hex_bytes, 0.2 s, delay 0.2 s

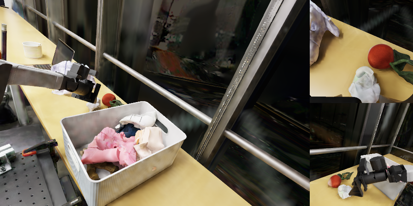R -244 485 751, 16 56 82, 98 0 -20, 70. Camera 560, 11 49 87, 97 -22 0

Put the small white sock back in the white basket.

7A78258D38248277DC000
